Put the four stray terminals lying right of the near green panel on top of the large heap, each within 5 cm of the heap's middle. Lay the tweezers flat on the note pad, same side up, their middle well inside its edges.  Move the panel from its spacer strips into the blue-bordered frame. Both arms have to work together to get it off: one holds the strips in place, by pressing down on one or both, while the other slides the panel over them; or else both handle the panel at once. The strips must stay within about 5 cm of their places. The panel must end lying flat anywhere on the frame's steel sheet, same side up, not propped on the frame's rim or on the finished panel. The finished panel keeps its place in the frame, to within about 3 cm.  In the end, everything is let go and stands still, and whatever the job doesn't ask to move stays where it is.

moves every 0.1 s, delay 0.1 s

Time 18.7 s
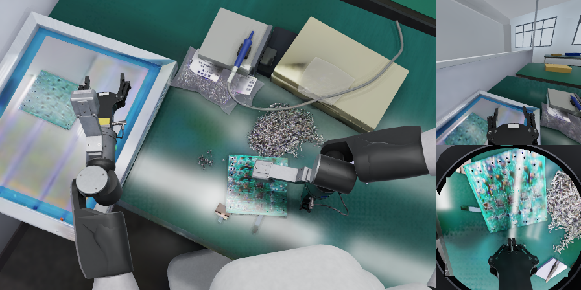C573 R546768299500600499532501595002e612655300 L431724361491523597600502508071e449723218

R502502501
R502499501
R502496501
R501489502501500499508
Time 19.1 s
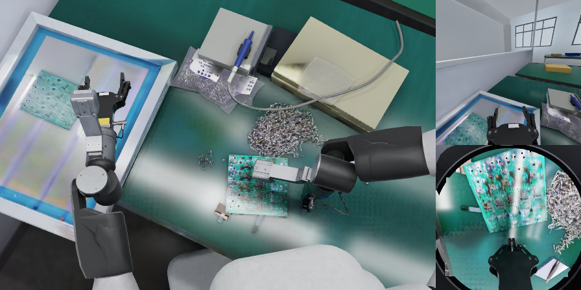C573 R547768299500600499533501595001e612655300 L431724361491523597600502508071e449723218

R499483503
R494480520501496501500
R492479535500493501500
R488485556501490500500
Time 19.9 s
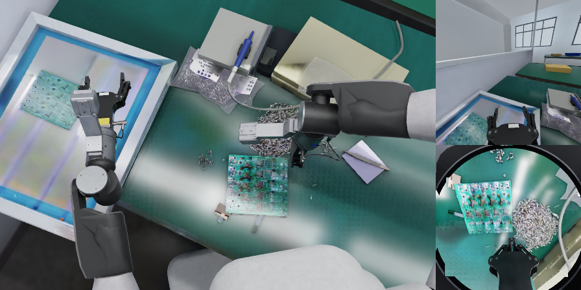C573 R539760326499600498512502599002e601646306 L431724361491523597600502508071e449723218

R492503544501492499500e477506510
R495509530501494499500e485514507
R494513520500496501500
R497509508499497500500
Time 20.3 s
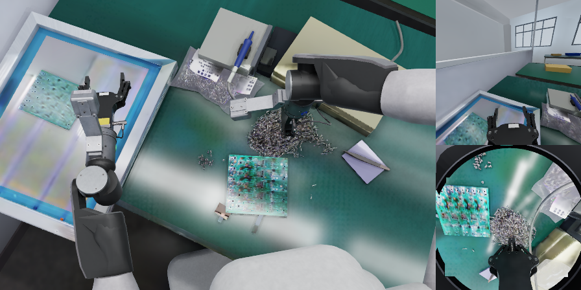C573 R535761342500600500500500600002e591647309 L431724361491523597600502508071e449723218

R500504503
hold
hold
hold
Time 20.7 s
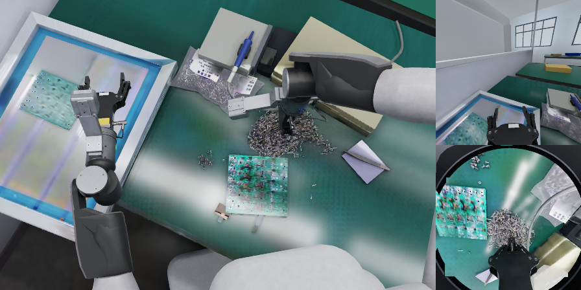C573 R534763343500600500499500600002e589648310 L431724361491523597600502508071e449723218

hold
R501499500500500500518
R501498500500500500518
R504490493500498500513
R507483487500497500500
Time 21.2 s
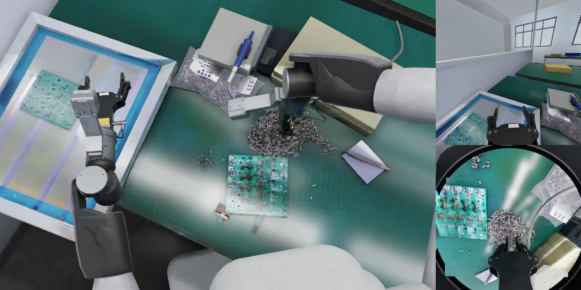C573 R534762343500600500498500600018e590648310 L431724361491523597600502508071e449723218

R516488468500492500500e534496486
R524496452501488500500e545502481
R527502437499486501500
R528502435499485501500
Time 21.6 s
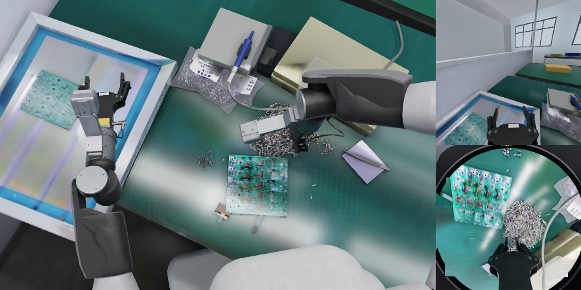C573 R542759329501600501484499599019e602646305 L431724361491523597600502508071e449723218

R525505444499487501500e538508475
R521510453499489501500e533516476
R512515468498494501500
R506516480498497500500
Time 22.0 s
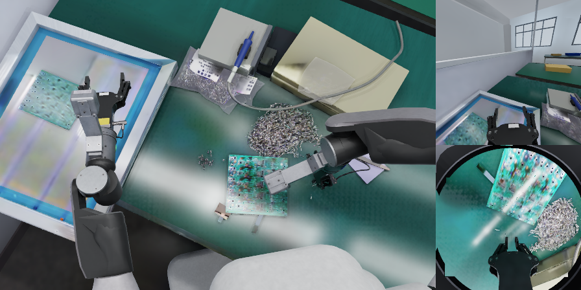C573 R552762310500600501467499594019e615648297 L431724361491523597600502508071e449723218

R503510493
R501504496e504508496
Re505506496
hold
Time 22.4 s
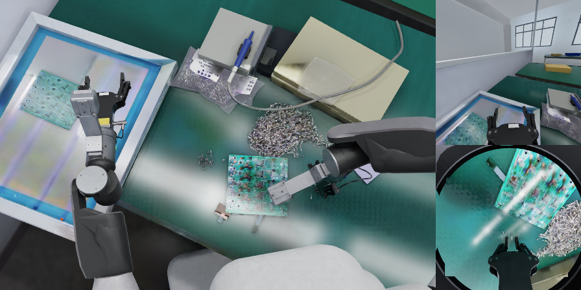C573 R554766307501600500464500593019e617651296 L431724361491523597600502508071e449723218

hold
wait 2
R500503502500502501495
R500507504500505501495
R501507502500504500495
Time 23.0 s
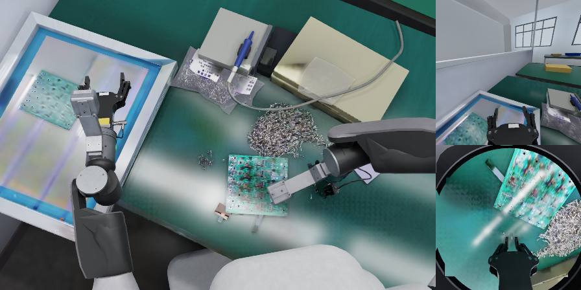C573 R553766307500600500467500594017e617652296 L431724361491523597600502508071e449723218

R501505500500501499495
R500503499500500500495e502508498
R499503500500500500495e503508497
R500503499499500500495
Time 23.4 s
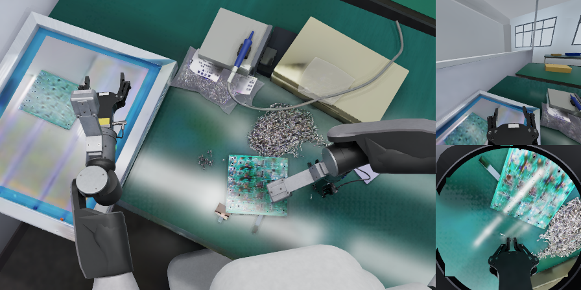C573 R554768307500600501469500595009e618654296 L431724361491523597600502508071e449723218

R500503499499500500495
R500502500
R500502499
R500499499
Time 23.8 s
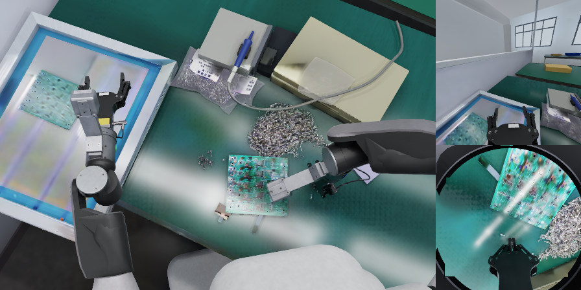C573 R554768307500600500469500595001e618655295 L431724361491523597600502508071e449723218

R500497499
R500490500
R500485502
R495481516501494500500e500493500
R490479528501489500500e493490506
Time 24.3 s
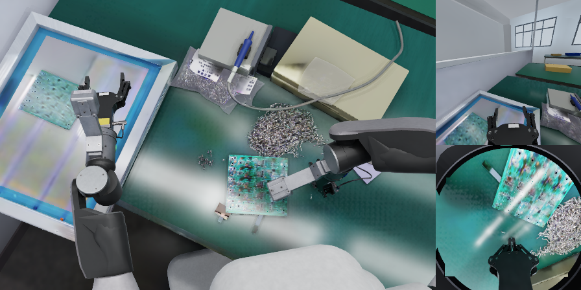C573 R554764308500600499467501594001e618653295 L431724361491523597600502508071e449723218

R482484547501483501500
R479491559502479501500
R480495563502479499500
R480497558501479499500
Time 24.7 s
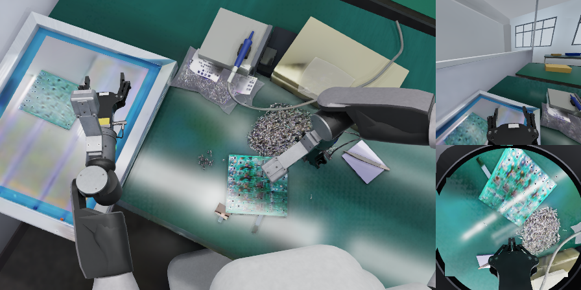C573 R546759325499600499445501583001e610650301 L431724361491523597600502508071e449723218

R483501548501482499500e472509516
R487505539501486500500e477514512
R489512523500490500500
R493513518500491499500
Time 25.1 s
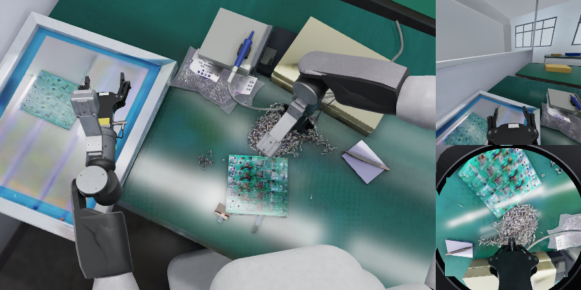C573 R539760342500600500426500568001e599652307 L431724361491523597600502508071e449723218

R495509508500495500500
R500504503
hold
hold
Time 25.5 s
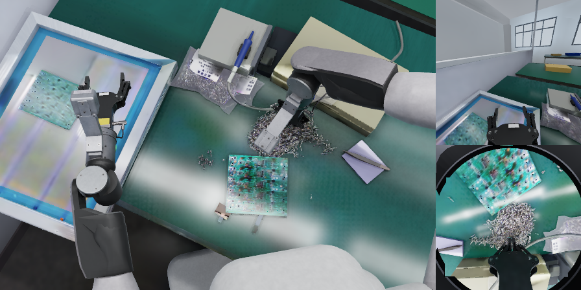C573 R538762346500600500423500563001e595654309 L431724361491523597600502508071e449723218

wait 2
R500500499500500500519
R500499499500500500519
R502491494500498500514
R503484489500496500500
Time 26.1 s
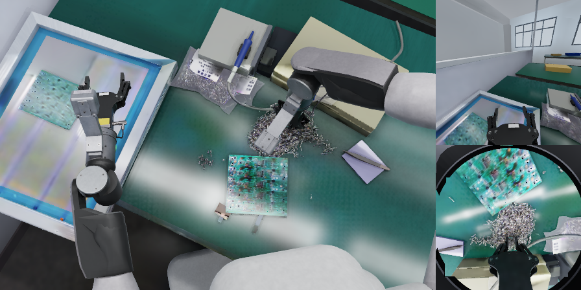C573 R538762345500600500422500563018e596653308 L431724361491523597600502508071e449723218

R507488473500490500500
R512495458500485500500
R515500443500481500500
R515500440500480500500
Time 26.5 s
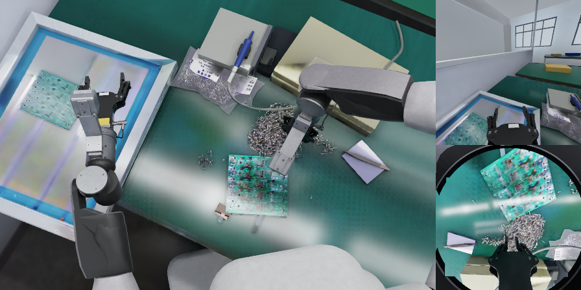C573 R542759332500600500413500549019e604650305 L431724361491523597600502508071e449723218

R515501437499479500500e532505478
R515502439499479501500e532510476
R511508446498484501500
R510513456498487500500
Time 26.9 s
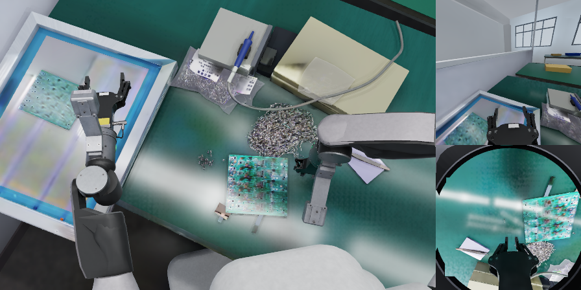C573 R549760310500600501402500521019e615651298 L431724361491523597600502508071e449723218

R506514473499492500500e509514492
R504514484499496500500e506516494
R500509493
R500504497
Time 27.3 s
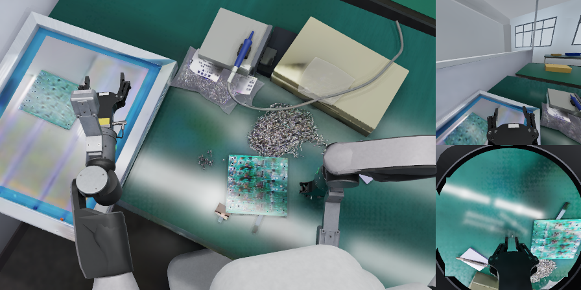C573 R552765300501600500401501511019e618655295 L431724361491523597600502508071e449723218

hold
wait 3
R497503501500502500495
R496507502500505500495
R497507501500503500495
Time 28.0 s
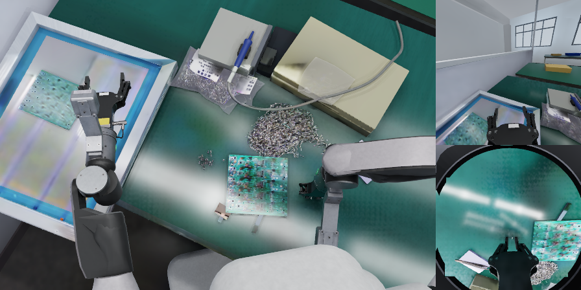C573 R551767300500600500401500513017e618656295 L431724361491523597600502508071e449723218

R499504499500501500495
R499503499500500500495
R499503499500500500495
R500503499500500500495e502506498
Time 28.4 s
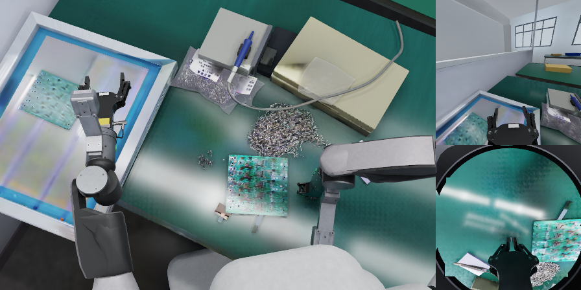C573 R551768300500600500401500515008e617657296 L431724361491523597600502508071e449723218

R500503499500500500495e502506497
R501503498
R501502499
R501499499
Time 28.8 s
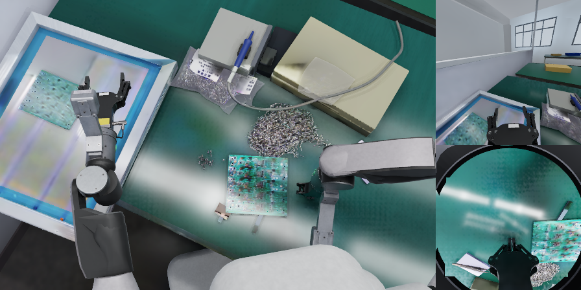C573 R551768301500600501401500515001e618658295 L431724361491523597600502508071e449723218

R501496499
R500489500
R499482503
R493479521500508501500
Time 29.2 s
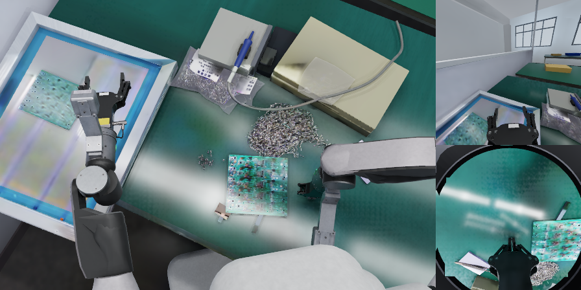C573 R551766300501600500401501515001e618657295 L431724361491523597600502508071e449723218

R488480536500516501500
R482487556502523500500
R478493564501526500500
R477496566501527500500
